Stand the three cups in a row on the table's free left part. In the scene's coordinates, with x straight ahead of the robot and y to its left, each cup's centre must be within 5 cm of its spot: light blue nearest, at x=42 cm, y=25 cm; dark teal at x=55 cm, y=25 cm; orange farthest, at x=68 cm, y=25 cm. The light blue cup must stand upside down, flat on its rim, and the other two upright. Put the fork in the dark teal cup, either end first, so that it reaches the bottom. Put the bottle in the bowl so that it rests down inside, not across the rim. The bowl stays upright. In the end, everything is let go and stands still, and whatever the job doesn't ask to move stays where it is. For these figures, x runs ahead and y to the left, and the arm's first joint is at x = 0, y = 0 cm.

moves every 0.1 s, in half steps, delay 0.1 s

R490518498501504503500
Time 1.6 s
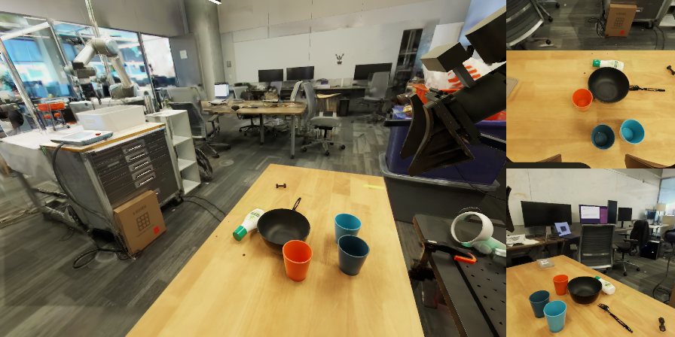C526 R572547333432566532541499591074

R479534497503508503500
R467560494505514504500
R465582491503520503500
R461588494504524506500
R456588500505526509500
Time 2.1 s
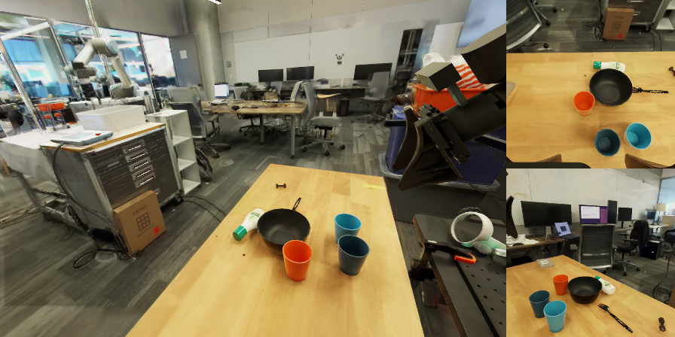C526 R567556330431563537545498589074

R453586503505528509500
R451584502507528510500
R452582501506530511500
R454582500508530512500
R458584501508530512500
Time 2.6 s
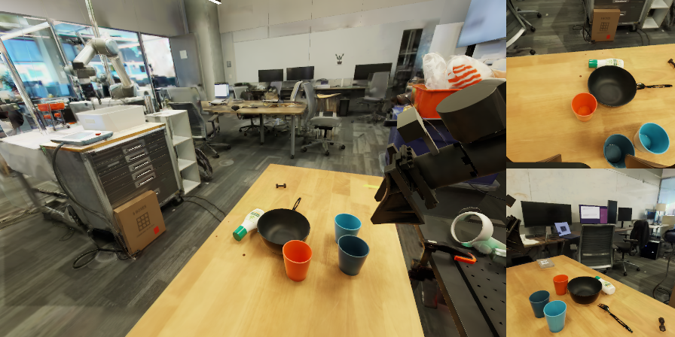C526 R557572328434559547556496583074

R458582501508528512500
R460582502508528512500
R460580502507528514500
R451570502506528516500
R442560503506528520500
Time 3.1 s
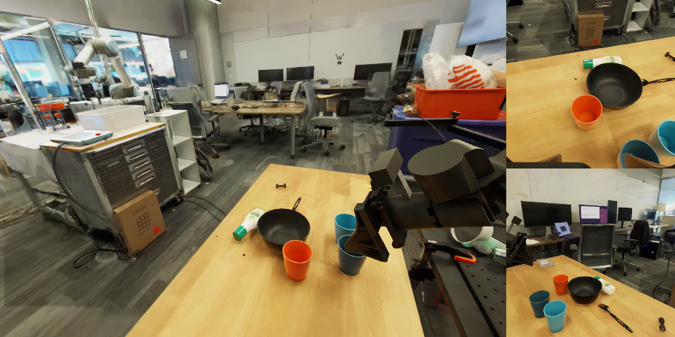C526 R548587327439553558567496574074

R441562505507528518500
R442556507507526518500
R457534508505520518500
R467530512504518515500
R470526513505518513500
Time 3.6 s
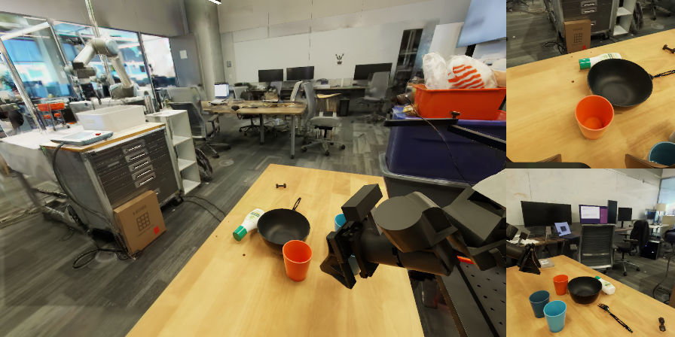C526 R540599327443547567576498565074

R468532512504516511500
R477536507504514506500
R490536507504510502500
R497530507503510499500
R500528509503508499500
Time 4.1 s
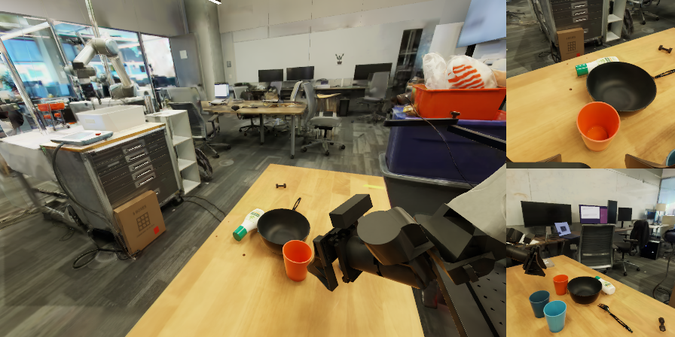C526 R535603329446543572580500560074

R500528509501508498500
R504532511502506496500
R505534513502508496500
R507530510502506496500
R506524507502506496500
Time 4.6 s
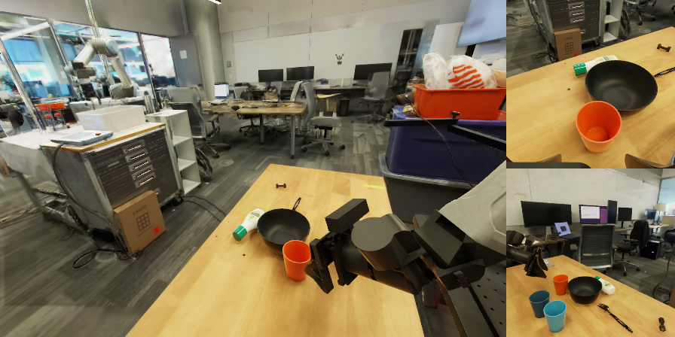C526 R534606330447543573581500559074

R507518505
R505518504
R507520503
R507520503
R507518503
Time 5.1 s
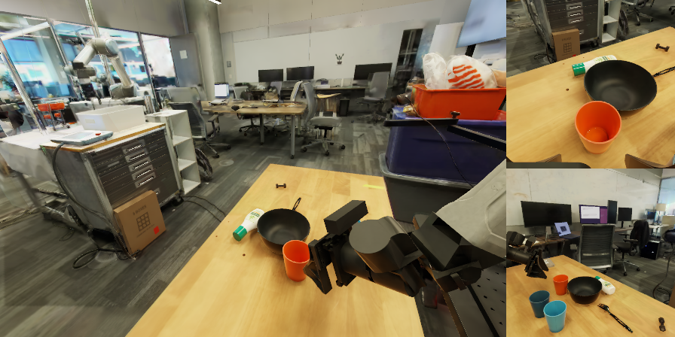C526 R534607330448543574582500558074

R505510502
R504504502
hold
hold
R496516509
R490532518
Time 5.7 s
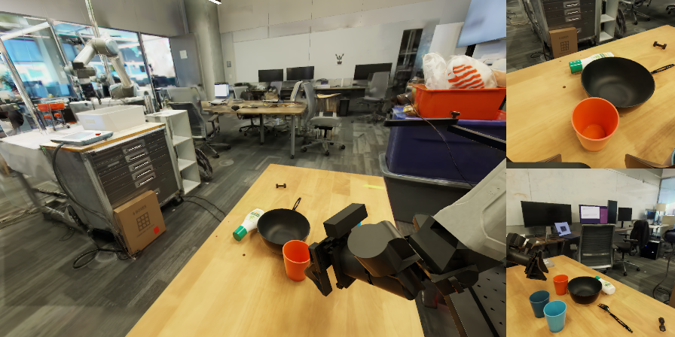C526 R534608331449543575582499557074

R483552528
R479560537
R474556539
R469544535498494504500
R469526526498492505500
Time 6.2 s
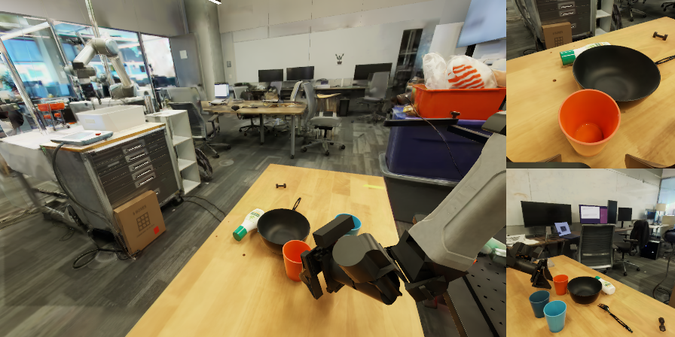C526 R532621337452544576584497554074

R470518519498492505500
R471514516500492504500
R474516515499494502500
R483516514500494500500
R487516514
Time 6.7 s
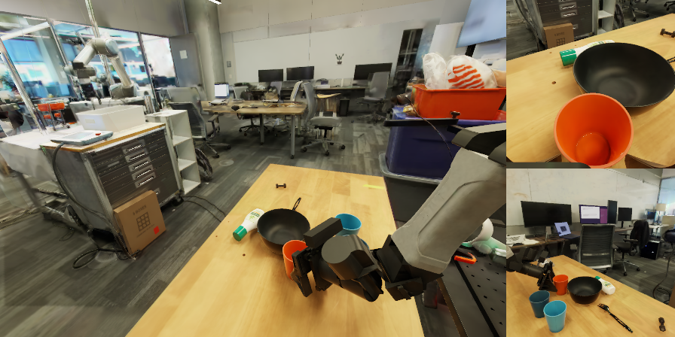C526 R528625341451543576584500555074

R492510509
R490510509
R487510510
R486510511
R491510511
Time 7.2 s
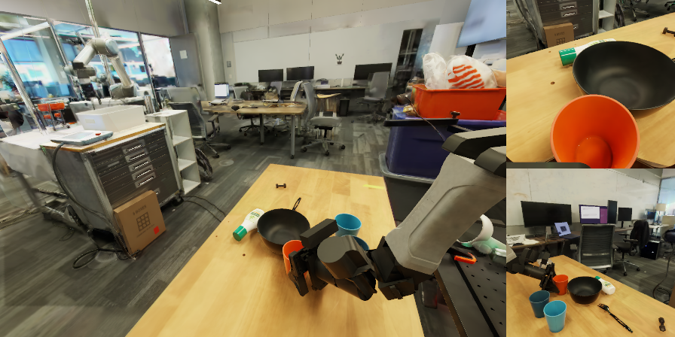C526 R526627343450543576583500555074

R494508508
R496506505
R495504502
R496502500
R496502500
R496504500
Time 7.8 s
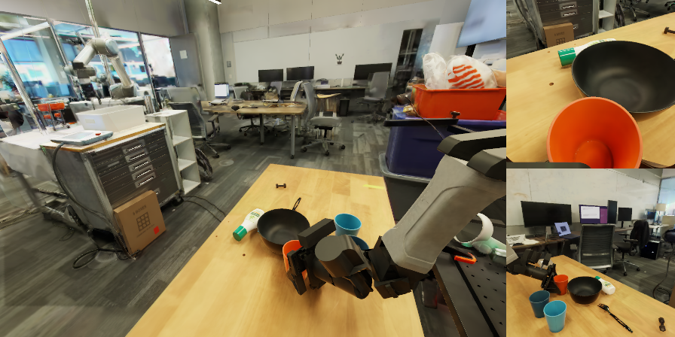C526 R526627344450543575583500555074

R497502501
hold
hold
hold
hold
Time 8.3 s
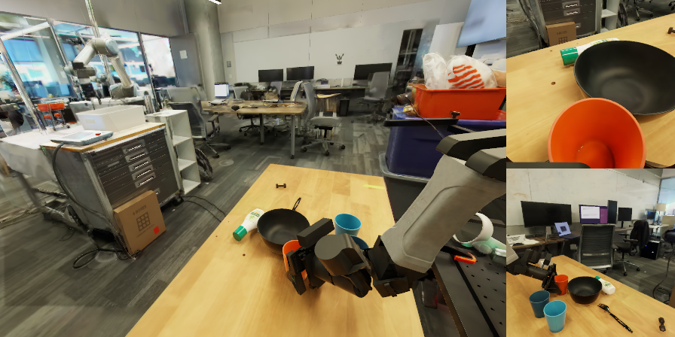C526 R526627344449543574582499557074

hold
R502500501500500500494
R500502500500500500494
R500500500500500500488
R502502501500500500488
R502502501500500500488
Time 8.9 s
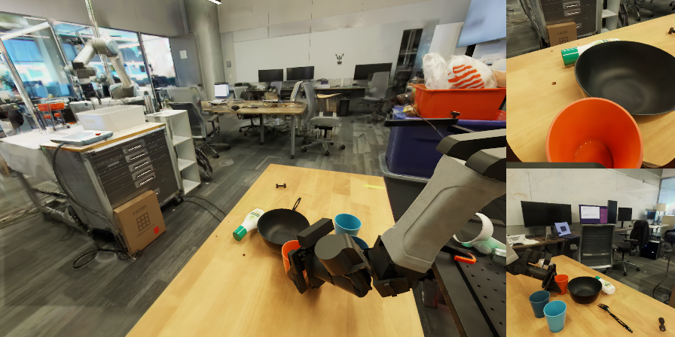C526 R526627344449543574582500557063

R502502501500500500488
R502502501500500500488
R503502499500500500494
R503502499500500500494
R495458498500498504494
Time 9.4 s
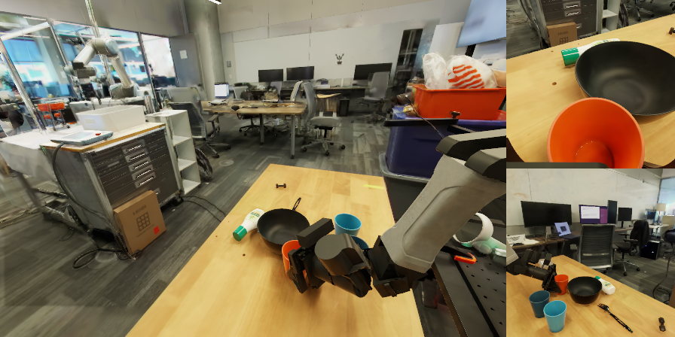C526 R525627344448543574582500557062

R487416494502496510504
R488410468500490509500
R484406443500484509500
R477426422499480506500
R475454404499476502500
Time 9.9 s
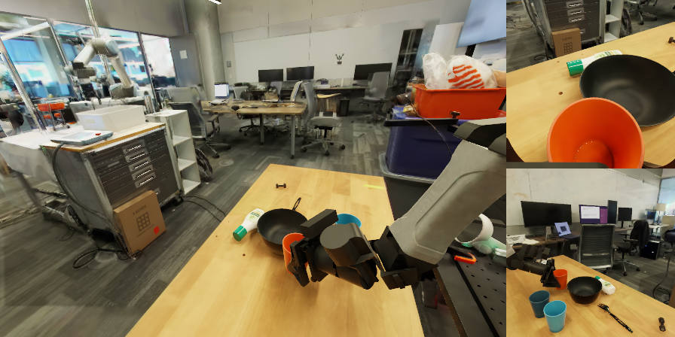C526 R524617340443540572580503561062

R466478402498472495500
R462488413499470493500
R448498440500470491500
R432504457500468491500
R418504464499466493500
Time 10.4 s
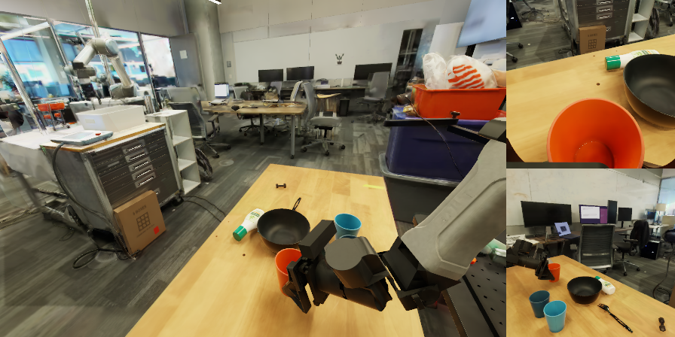C526 R515616326432542561567503574062

R419508465500464491500
R421506465502464490500
R418502462501464492500
R419502460502464495500
R420506458502464495500
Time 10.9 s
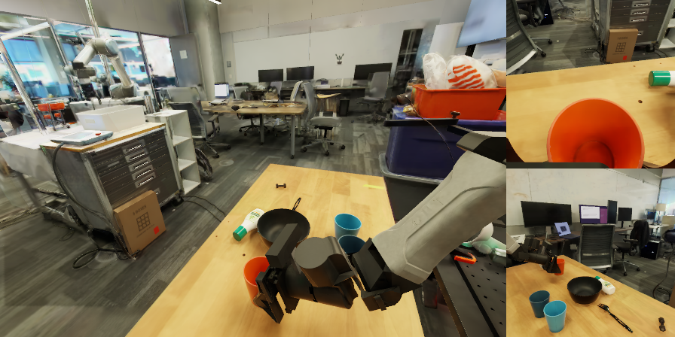C526 R497616321421541545551502586062

R422514459503466493500
R422518459501470492500
R425520463501478492500
R433520464501486492500
R456518472500492491500
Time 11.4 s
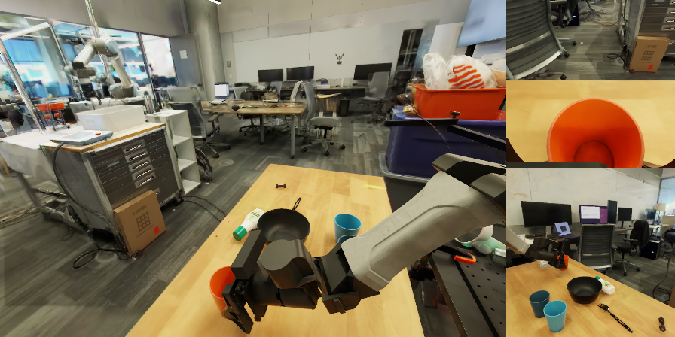C526 R480618317414539534537502593062

R467524475500496489500
R473528471500496489500
R472526470500496491500
R478526471500498489500
R487520475500498491500
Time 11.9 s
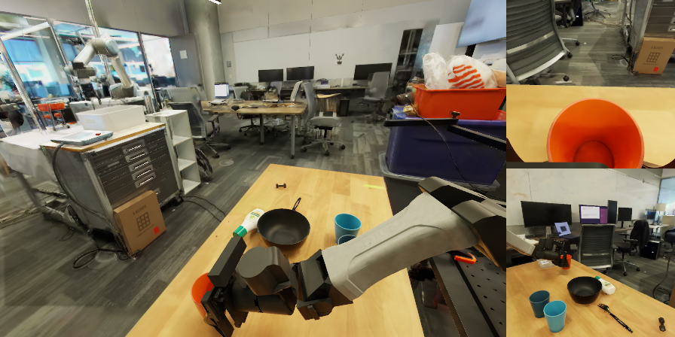C526 R472621315414540532536501593062

R495518481500498491500
R501520483501500494500
R498520484
R498520484
R498520484
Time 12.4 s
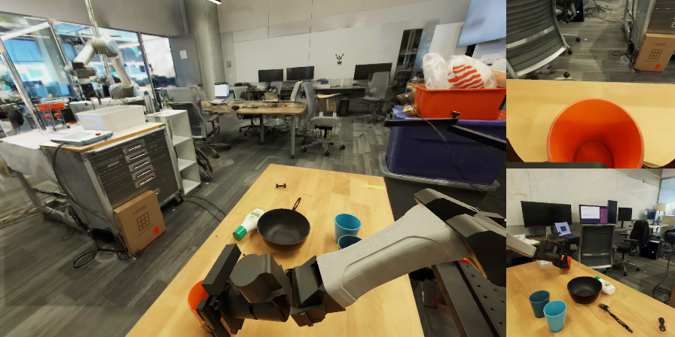C526 R471625315415542532536500593062

R496510483
R496502483
R496496483
R498498484
R498498484
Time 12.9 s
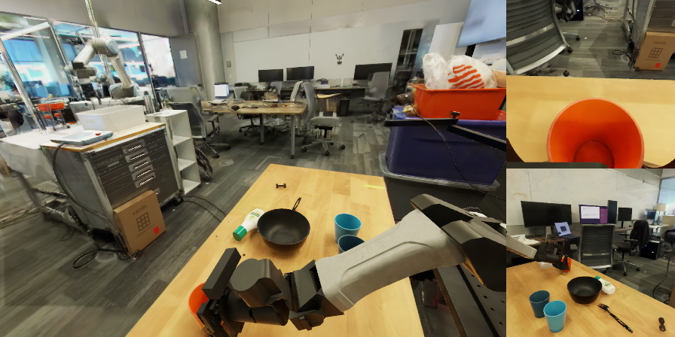C526 R471627315415542532536500593062

R498498484
R500498485
R500500489
hold
R500500504
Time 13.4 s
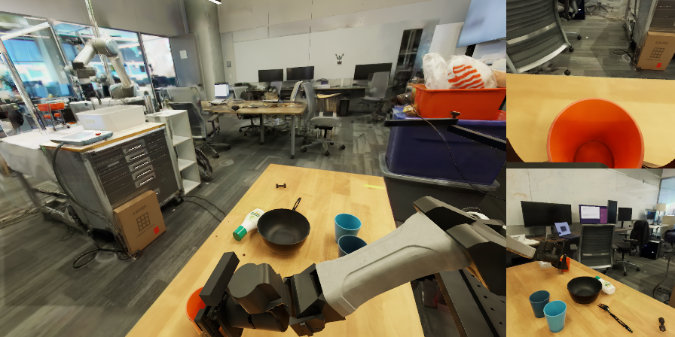C526 R471627312415543532535499594062

R501500507
R501500507
R500500504
R500500504
hold
R501500503498500499514
R500502500498500499511
R501500498498498499509
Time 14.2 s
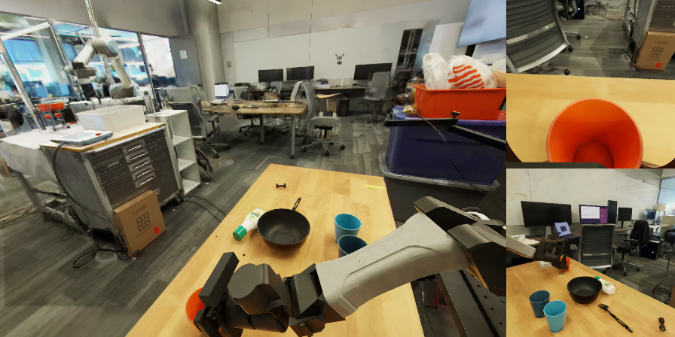C526 R471627312416543532535499594075

hold
hold
hold
hold
R503452493499500506500
R507400488501500513500
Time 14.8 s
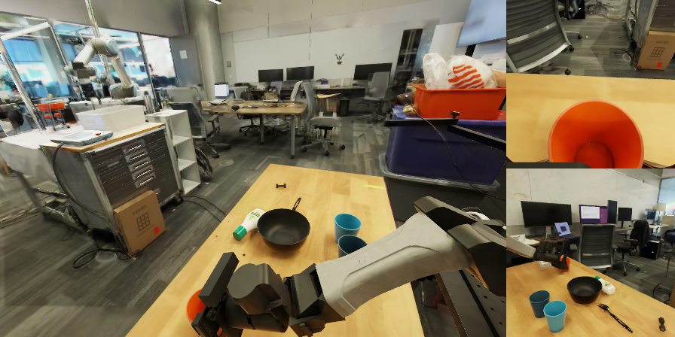C526 R471627312416544531535500594074

R524394484501500513500
R522374485501502522500
R525372483501504527500
R539392480502508525500
R557416486502510521500
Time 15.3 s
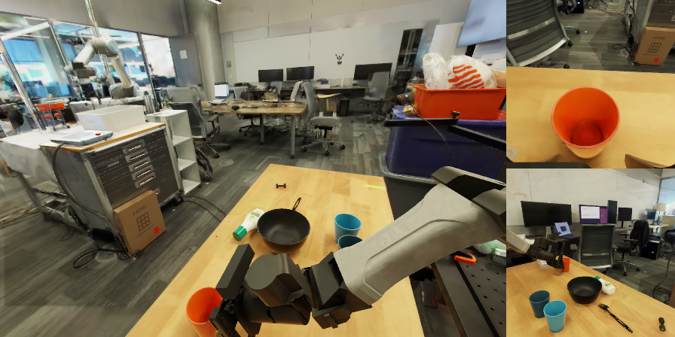C526 R483620310417545532536499593074

R564432493501512518500
R566436505501514518500
R564432513501516518500
R562426514502516521500
R562424514502516521500
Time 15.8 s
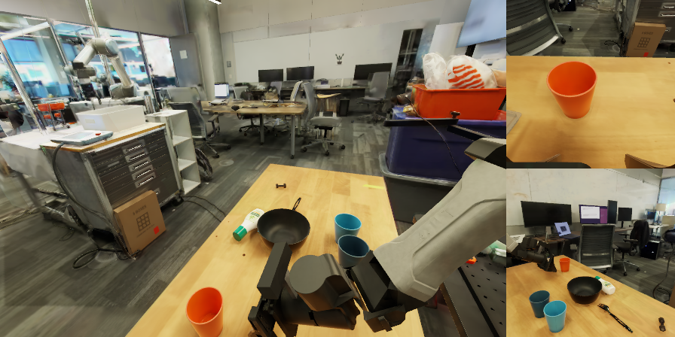C526 R501619310420547537541498591074

R562428514502516521500
R563434515500516520500
R565440516500514520500
R567442516501514518500
R568444519501514518500
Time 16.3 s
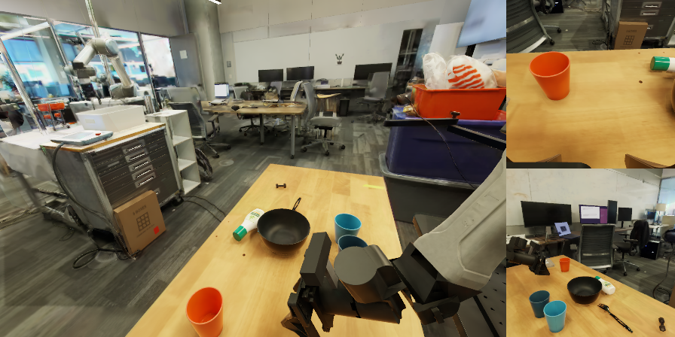C526 R519616312423547543548499588074

R567444523503516519500
R566444524503516519500
R567448527502516516500
R569450528502516516500
R570452529502516516500
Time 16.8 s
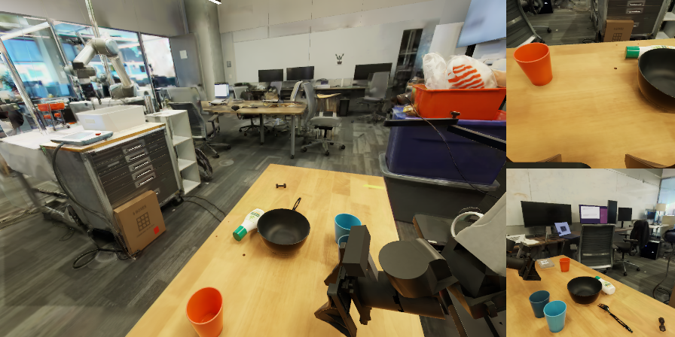C526 R536613314426546548553498585074

R571454533502516516500
R573456538503518514500
R573456538503518514500
R571458538503516514500
R573462538503516514500
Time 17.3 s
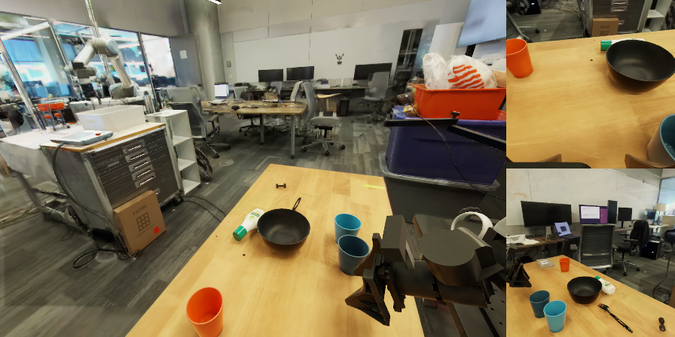C526 R553611319429546553560499580074

R572464540503516514500
R573466543503516512500
R567464542505516513500
R542466534505512513500
R532470532505510513500
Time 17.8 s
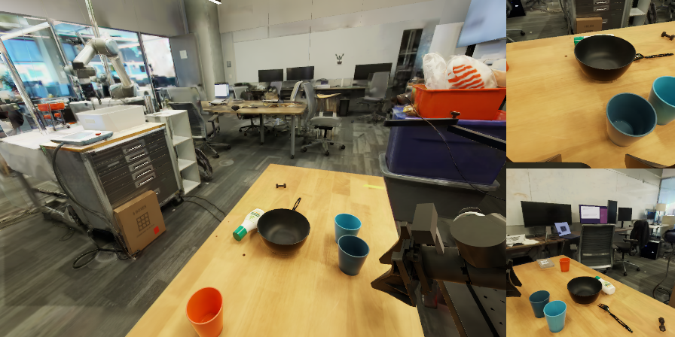C526 R569609326434546560567499574074

R527472534504508511500
R531474533504506511500
R525474528505504509500
R512476516505500509500
R502482516504500506500
